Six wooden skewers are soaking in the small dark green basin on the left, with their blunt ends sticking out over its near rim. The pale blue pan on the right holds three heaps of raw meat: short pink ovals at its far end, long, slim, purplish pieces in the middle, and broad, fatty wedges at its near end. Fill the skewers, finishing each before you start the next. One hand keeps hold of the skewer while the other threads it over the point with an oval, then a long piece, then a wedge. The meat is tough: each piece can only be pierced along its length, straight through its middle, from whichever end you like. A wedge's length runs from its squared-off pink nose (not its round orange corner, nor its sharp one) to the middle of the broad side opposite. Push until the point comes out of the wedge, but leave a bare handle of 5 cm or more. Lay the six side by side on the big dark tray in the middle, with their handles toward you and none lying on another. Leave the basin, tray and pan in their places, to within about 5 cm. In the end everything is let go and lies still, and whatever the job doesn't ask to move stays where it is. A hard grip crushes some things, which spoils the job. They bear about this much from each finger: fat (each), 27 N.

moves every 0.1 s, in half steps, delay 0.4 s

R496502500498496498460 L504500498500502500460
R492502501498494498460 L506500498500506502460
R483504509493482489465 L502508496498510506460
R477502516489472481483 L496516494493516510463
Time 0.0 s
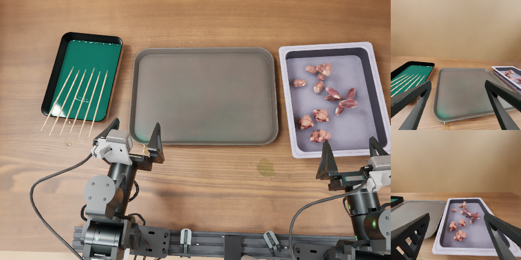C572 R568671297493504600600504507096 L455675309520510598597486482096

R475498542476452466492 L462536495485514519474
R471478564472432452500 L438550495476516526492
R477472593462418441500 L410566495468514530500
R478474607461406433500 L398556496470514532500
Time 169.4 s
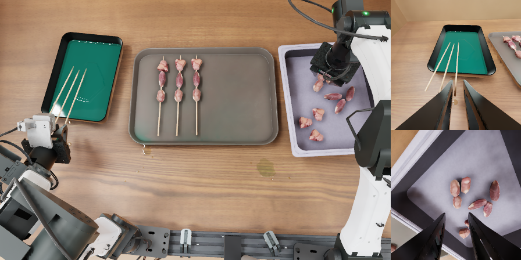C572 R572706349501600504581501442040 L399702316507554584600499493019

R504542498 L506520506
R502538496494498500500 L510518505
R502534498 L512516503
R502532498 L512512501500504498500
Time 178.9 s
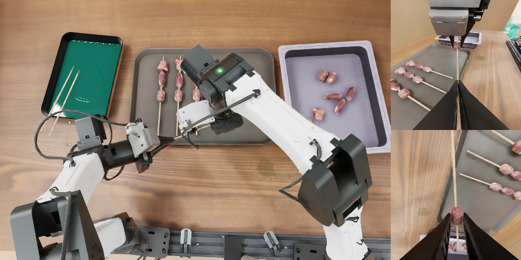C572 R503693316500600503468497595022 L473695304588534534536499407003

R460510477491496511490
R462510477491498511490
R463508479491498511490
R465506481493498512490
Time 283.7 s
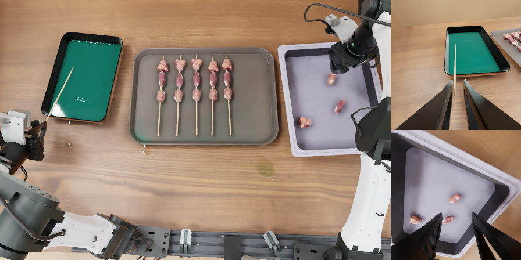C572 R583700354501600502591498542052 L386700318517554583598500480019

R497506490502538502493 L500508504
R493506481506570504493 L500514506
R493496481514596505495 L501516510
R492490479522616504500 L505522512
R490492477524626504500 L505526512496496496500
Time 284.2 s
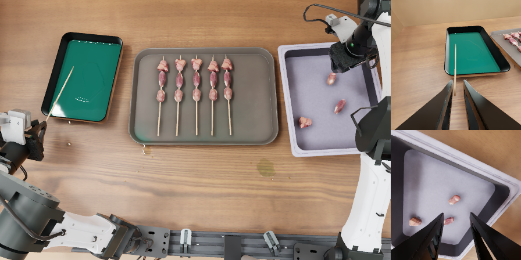C572 R583702355501600502592498538044 L386700318517554583598500480019

R493512481518598503500 L509532509496498496500
R491532487510566503500 L516538505494498494500
R490548495504534500500 L520540500495498492500
R488552497500516500500 L522538498493498491500
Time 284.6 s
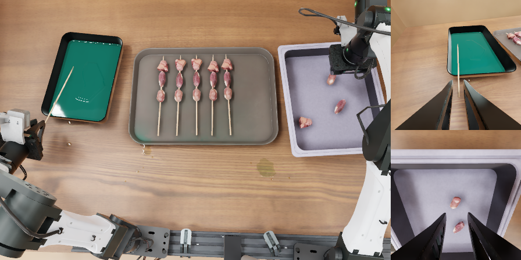C572 R583705354502599510600498496038 L384701319515553584598502481019

R488546497498508498500 L522532498493500491500
R488552493494504498500 L522528498495500492500
R487554489492502499500 L520524498494500494500
R487556487490502499500 L522520498494500494500
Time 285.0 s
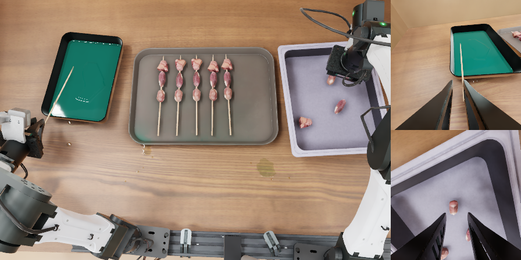C572 R584709354505598517593501464038 L383704321514552584598504482019

R487552483490500499500 L522520496494500494500
R487546485490500499500 L522520496494500494500
R487540483490500499500 L516516497494500494500
R487538485492500499500 L508508499
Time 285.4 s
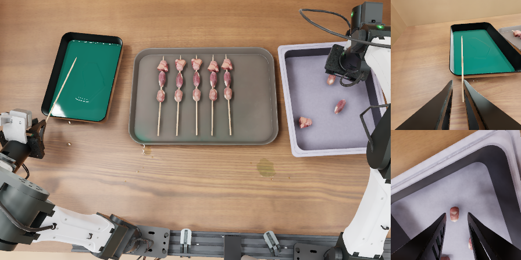C572 R584711356506598520593502462038 L383705321514552584598503482019

R487534485492500499500 L504506498
R487534485492500499500 L502504498
R487534483492500499500 L504504498
R487530487492500499500
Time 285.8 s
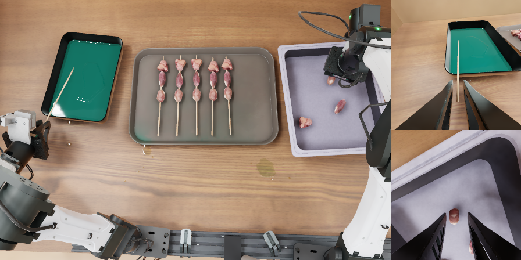C572 R584713356506598519593502462038 L385707321516553583598500481019

R491518491
R496506496
hold
hold
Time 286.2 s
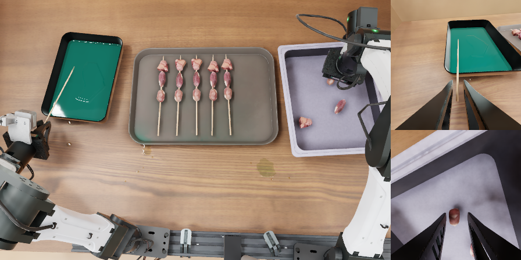C572 R584716355506598518593501462038 L385707320516554583598500482019

hold
hold
R502498500500500500473 L500498500500500500481
R500498500500500500473 L500498500500500502481
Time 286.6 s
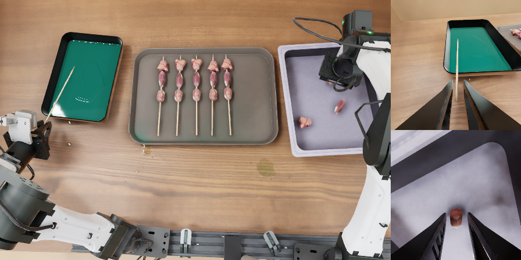C572 R583718354506599516593500462038 L386708320516554583598499482019

R500498500500500500488 L500498500500500502495
R502498500500500500494
R502498500500500500494
R500498500500500500494
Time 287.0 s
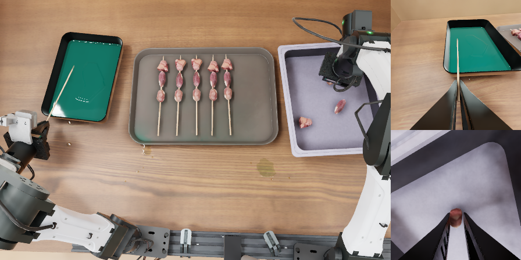C572 R583718354506599516593500462021 L386708320516554583598499482004

R502492506502500500504 L500496502502500500498
R503484512506500498500 L500494502
R501468514506498498500 L502476504508500499498
R499450516508494499500 L504456506514500497498
R495422518508466497500 L505422510524504498498
R492396523512438497500 L505392514534508501498
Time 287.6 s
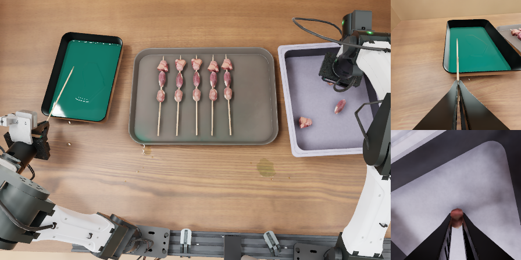C572 R583718354506599515593500462018 L386708320516554583598499482003

R484380521514398497500 L551394520534528505498
R477370516514370499500 L599410522530546504498
R462380503514356501500 L641438521524560504498
R448398494514350501500 L661456518523566508498
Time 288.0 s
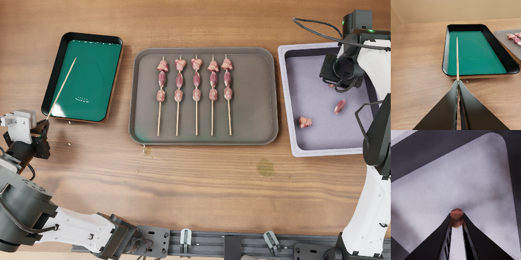C572 R582716351506599511595498468018 L387704321517550585598498481003

R428424474512348501500 L670468505522564506498
R406442467512346503500 L675476493518560503498
R389452451508344503500 L672476479518556501498
R386462439506346502500 L669478469516554499498
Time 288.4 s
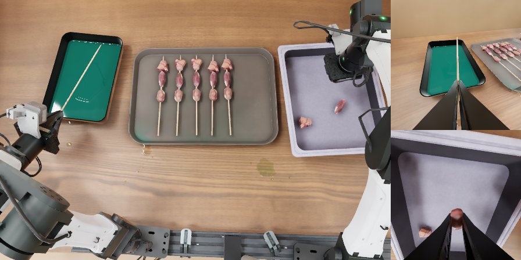C572 R580705349500600508597498524018 L404695323538542582592494460003

R385468435506350502500 L664484452514552497498
R385466431506354502500 L661490440510552495498
R384466437506372504500 L644496431508546495498
R388468445506392504500 L626500427508542495498
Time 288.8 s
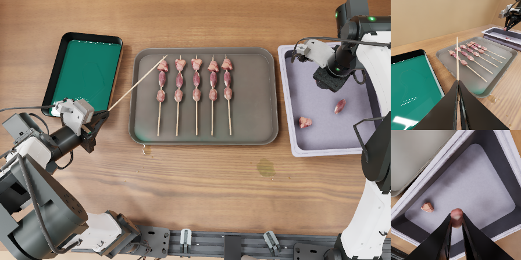C572 R567700341495600504555500583018 L435694322565539566573495431003

R404472465508430507500 L590498445508532495498
R419474478506460506500 L563494459507522492498
R441474489506482506500 L533490482506512494498
R450474496506492506500 L517486491504506494498
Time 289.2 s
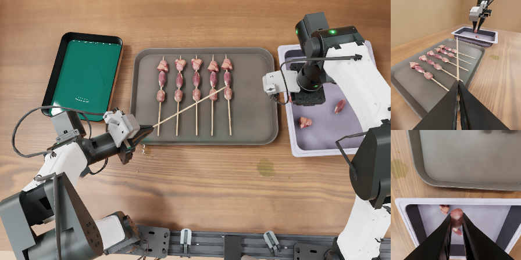C572 R549699330495600497489502599018 L462695310582537544549496413003

R463474505508496507500 L506484500504502494498
R475474510507498509500 L502486502504502494498
R483474513507500509500 L502486502504502494498
R485476513508500507500 L502486504504502494498
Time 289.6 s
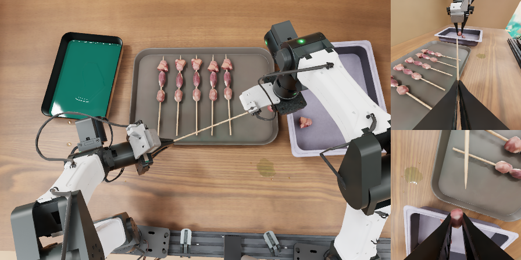C572 R537698326496600495466503594018 L472697304587536534537498407003

R485476513508500507500 L502488504
R487476511508500507500 L500490504
R487476511508500507500 L500492504
R487478509506500506500 L498494504
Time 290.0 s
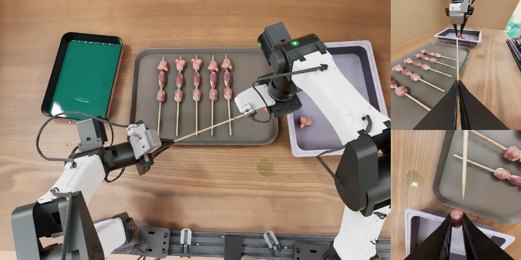C572 R535698325496600495465503594018 L473696303587535533537498407003

R490482505504500506500 L498496506
R492486501502500506500 L498496506
R494492498 L498496506
R496492500 L498498506
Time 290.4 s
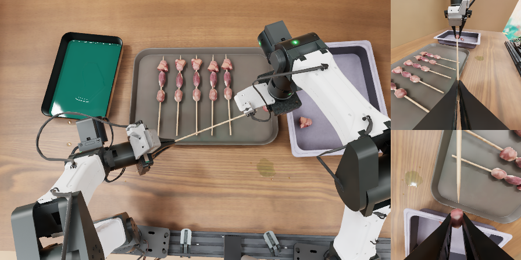C572 R535697326496600497465501594018 L473696303588533533536497407003

R498492500 L498498504
R500494500
R500496500
hold
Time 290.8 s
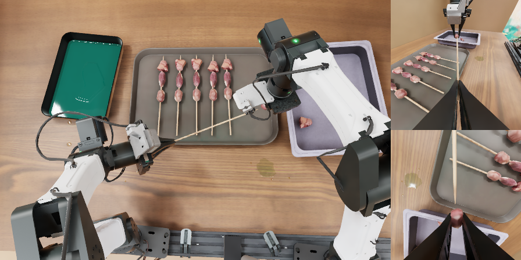C572 R533696327494600498465500594018 L473695303588533533536497407003

hold
hold
hold
hold
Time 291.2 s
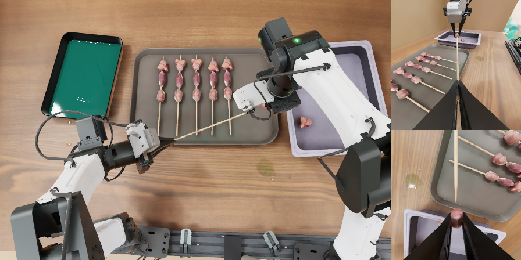C572 R533695327493600498465499594018 L473695304588533533536499407003

R500504498
R500504498
R496504496
R494504494
R492504493
R491504491
R487504491500502498500
R481502489
R463500479500506494500
R448498474501508492500
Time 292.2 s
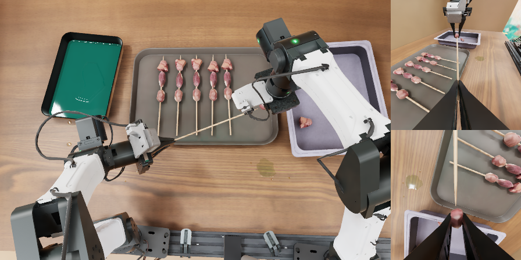C572 R532695326493600498465499594018 L473695304588533533536498407003

R428498468500506494500
R416498468502506498500
R397500462
R385504457498502506500
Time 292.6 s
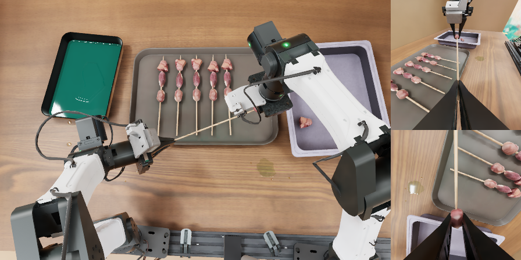C572 R527695324493600498465499594018 L473695304588533533536498407003

R385508457493502508500
R387514457491500509500
R403522461487500509500 L500504500
R419522464487498509500 L500504498
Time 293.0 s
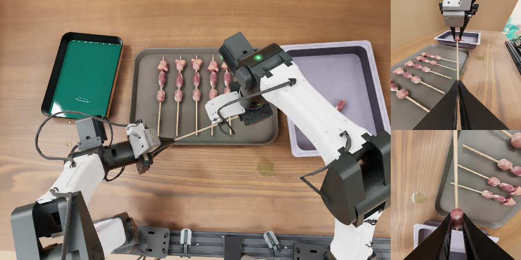C572 R517693320499600503466497594018 L473695304588533533536499407003

R436522469487498509500 L502504498
R450520474487498509500 L502504498
R458520477487498509500 L500504498
R461520479489498509500 L500504498
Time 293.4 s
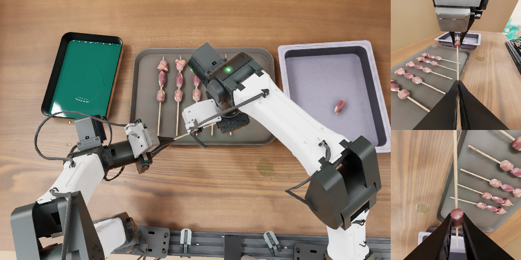C572 R505692316500600505466496594018 L473694304588532534536499407003

R463520481489496507500 L500504498
R465520479489496507500 L500504498
R467520481489496507500 L500504498
R469520482489496507500 L500504498
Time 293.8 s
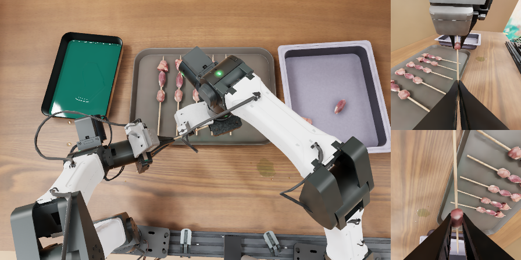C572 R501692315499600504467495594018 L473694304588532534536499407003

R469520482489496507500 L500504498
R471518484489496507500 L500504498
R477514484492496505500
R483510487492498505500
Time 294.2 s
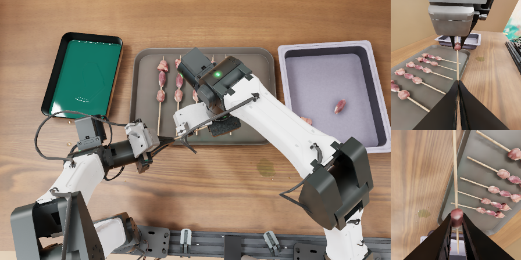C572 R501692314498600504467496594018 L473694304588532534536499407003

R489504489496498504500 L502496498
R494504494 L502494500
R500504496 L502494500
R502504498 L500494500
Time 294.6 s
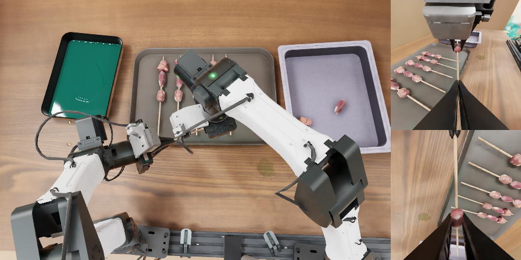C572 R498694313497600501466498594018 L473696304588535534536499407003

R506504498 L500496500
R508504501 L500496500
R508504501 L500496500
R510504501 L500496500
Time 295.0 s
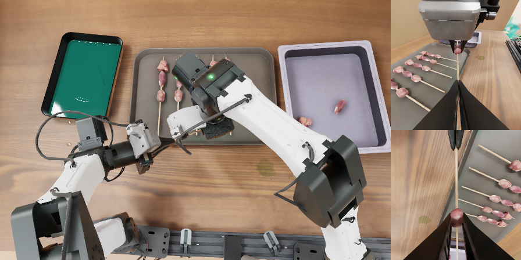C572 R496694313494600500465498594018 L473696304588534533536498407003

R510504503 L500496502
R510504503
R512504503
R512504505
R512504505
R512502505500502496522
R510502505500502496522
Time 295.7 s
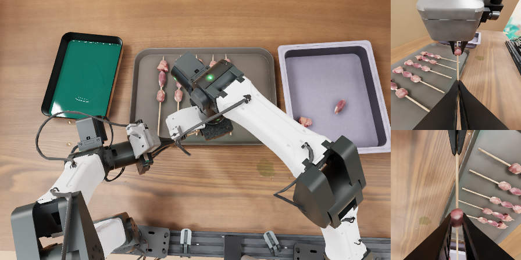C572 R496694312493600499465498594018 L473695304588534533536498407003

R510500507502502496513
R507500509
R507500509
R507500509
R507498509
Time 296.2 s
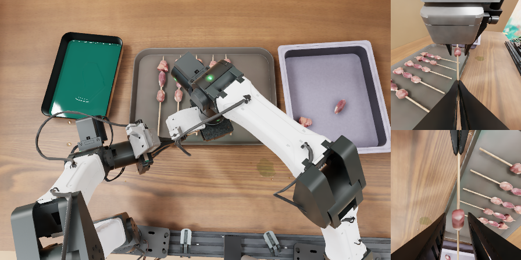C572 R496695312493600498465499594039 L473695304588533533536498407003

R505498508
R513480513
R521462516502506500500
R552452526504538502500
R583452538506572502500
R619462539504612500500
